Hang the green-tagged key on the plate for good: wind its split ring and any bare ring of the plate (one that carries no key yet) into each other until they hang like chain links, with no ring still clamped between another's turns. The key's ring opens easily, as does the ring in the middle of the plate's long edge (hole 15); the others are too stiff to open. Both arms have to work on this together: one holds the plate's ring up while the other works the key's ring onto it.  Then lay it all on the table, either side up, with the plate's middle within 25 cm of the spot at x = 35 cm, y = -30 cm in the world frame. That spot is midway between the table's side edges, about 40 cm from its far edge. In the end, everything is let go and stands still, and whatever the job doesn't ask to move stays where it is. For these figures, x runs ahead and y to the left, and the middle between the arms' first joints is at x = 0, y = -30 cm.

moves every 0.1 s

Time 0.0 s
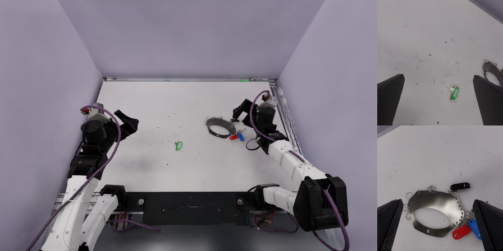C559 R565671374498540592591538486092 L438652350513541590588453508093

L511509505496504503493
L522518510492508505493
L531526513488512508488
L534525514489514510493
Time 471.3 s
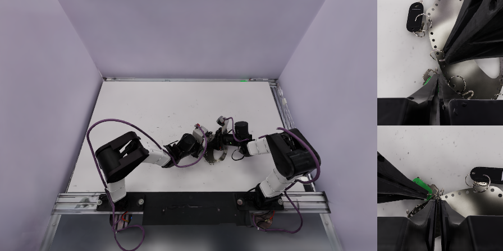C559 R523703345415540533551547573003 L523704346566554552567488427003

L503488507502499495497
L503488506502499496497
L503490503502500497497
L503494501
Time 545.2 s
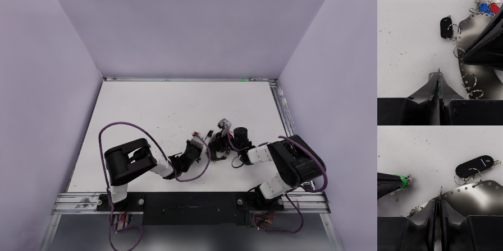C559 R527707348430546554570529565003 L519700348547537580585505448004

R498501497
R498501497
R498501497
R498501497
R499501497
R499501497
R499501497
R499501498
R499501498
R499501498
R499501498
R500501498
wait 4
R500501500502495499500 L499495500500503501497
R501501501505492497500 L498490500501506501497
R501501502507487496500 L497485500502509501497
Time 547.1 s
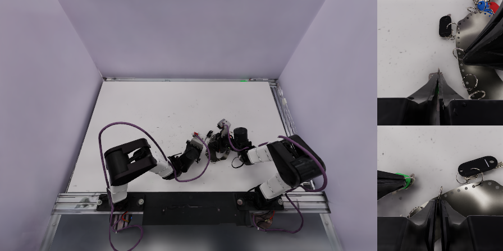C559 R526707346427546551567529569003 L518701347549538579584506446004

R503501504509485495500 L497478500503511500497
R503501505509483494500 L498472503504512499497
R504501506510483493500 L499471502504513499497
R504502506510483493500 L500477502503514499497
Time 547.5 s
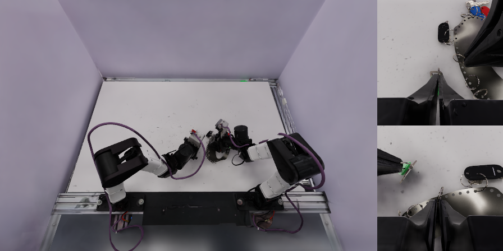C559 R525707345421545542555523580003 L517695348555536575579506439004

R504502506510483493500 L499483502502515500497
R505502507510483493500 L499487503502516500497
R505502507511483493500 L500489502501516500497
R506502507511484493500 L501487501502517500497
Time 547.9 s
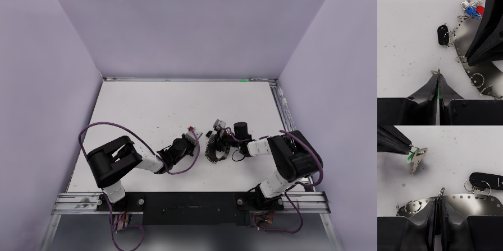C559 R526707344416545530541516590003 L515694350563537568572507430004

R506502507511484493500 L502485501502517499497
R506502508511484493500 L501484501502517499497
R507502508511484493500 L501485501502517499497
R507502508512484494500 L501485500502518499497
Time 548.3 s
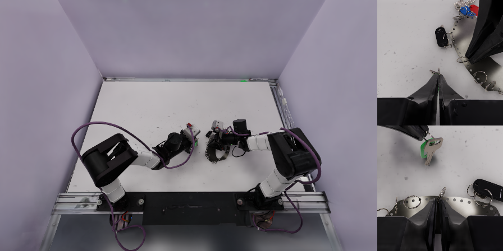C559 R526707344413546518525508596003 L514693351571537560563506422004

R507502509512485494500 L502484499502518498497
R507502509510490495500 L503485498502514498497
R507501510508494495500 L505485497502511498497
R508501510507498496500 L507485497503508498497
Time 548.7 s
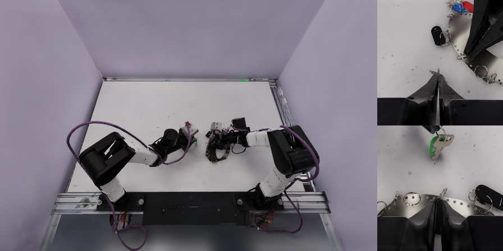C559 R526708343412547510513503599003 L513693351576538552555505416004

R508501511506500496500 L506485499503505498497
R507501513505502496500 L504485501503504498497
R507501513504503496500 L504485502503503498497
R507501514504503496500 L504485503503502498497
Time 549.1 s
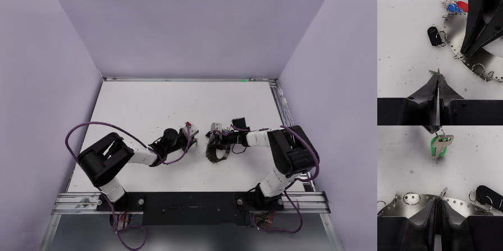C559 R527708342412547509511502599003 L514692350578538550552506415004

R507501514504503496500 L504487504503501498497
R507501513504503496500 L503491503
R507501513504503497500 L502496502
R506501512505503497500 L500499501
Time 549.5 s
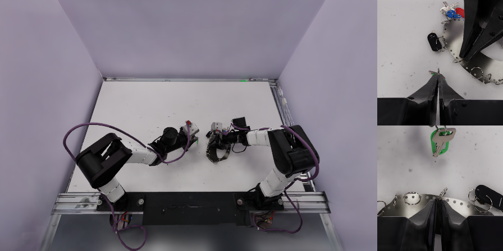C559 R527708343413548510512502599003 L515689351579536550551507414004

R504501511504503497500
R502501508504502498500
R502501507503502498500
R501501507503502498500
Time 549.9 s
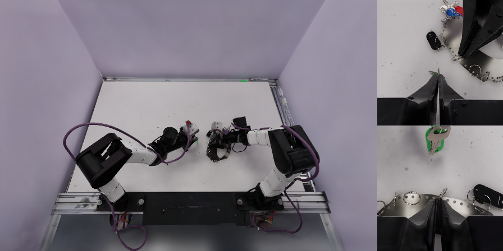C559 R528708344413548511513501599003 L515689351579536550551507414004

R501501506503501498500
R501501506503501499500
R501501505503501499500
R501501505
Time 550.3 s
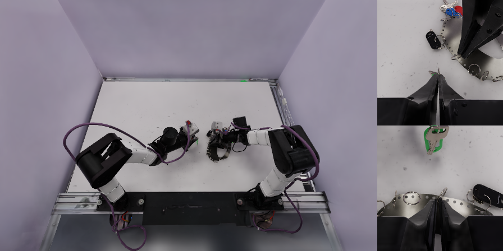C559 R528708344413548511513500599003 L515689351579536550551507414004

R501501505
R501501505
R501501504
R501501505
R501501505
R501501504
R501501505
R501501505
R501501504
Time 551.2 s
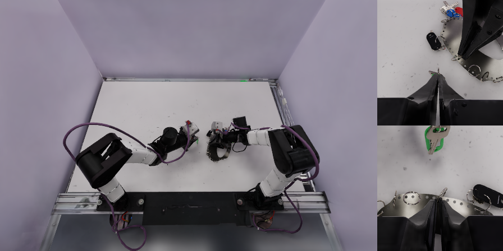C559 R528708344413548511513500599003 L515689351579535550551507414004

R499501504502501499514
R498501503502501499508
R498501503503501503505
R497500501503501507500
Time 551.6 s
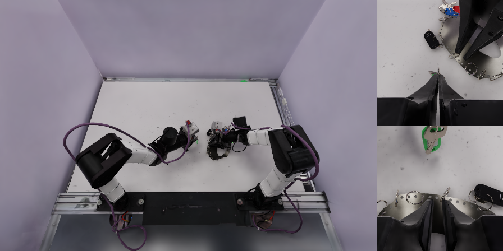C559 R528708346413548513513498599011 L515689351579535550551507415004

R497500499503501511500
R496500496501500514500
R496499495500500516500
R495499494500499516500
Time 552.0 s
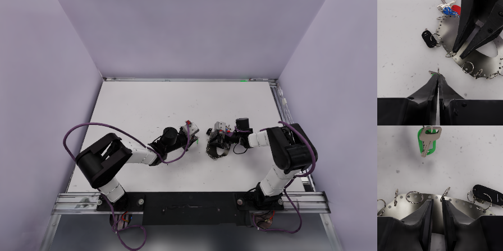C559 R528708347409538516515495599011 L515689351579535550551507415004

R495499493500499512500
R495500492499499508500
R496500492498499504500
R496500491497498503500
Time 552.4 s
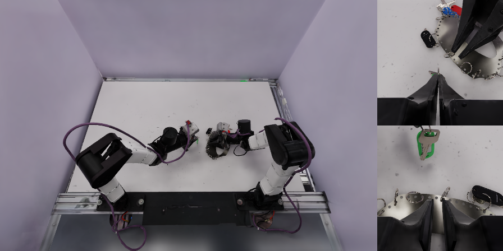C559 R528708347407531517516494599011 L515689351579535550551507415004

R497501491497498503500
R497501491497498503500
R497501491497498503500
R497501490497498502500
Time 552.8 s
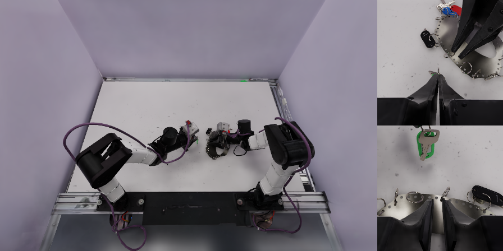C559 R528708348406531517516494599011 L515689351579535550551507415004

R497501490497498502500
R497501490497498502500
R497501490497498502500
R497501490497498502500
R497501490497498502500
R497501491497498502500
R497501491496498502500
